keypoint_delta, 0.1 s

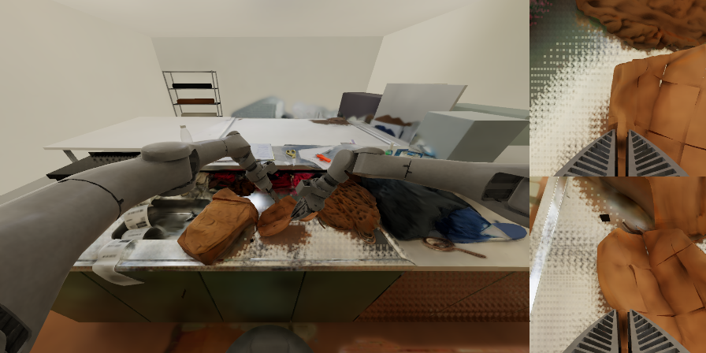R 134 531 472, -45 89 7, -11 -13 98, 8. L 61 533 591, 49 87 6, 47 -22 -85, 8. Base. Camera 661, 0 54 84, 100 0 0

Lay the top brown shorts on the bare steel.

R499510498499499514501501498 L502509499495503514503498500
